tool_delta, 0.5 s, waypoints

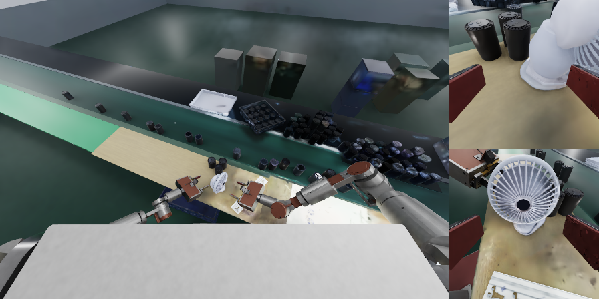R 65 851 323, -74 47 48, 54 -2 84, 84. L -147 915 398, 66 48 58, 66 1 -75, 84. Base. Camera 1005, 0 81 59, 100 0 0

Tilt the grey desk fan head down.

done
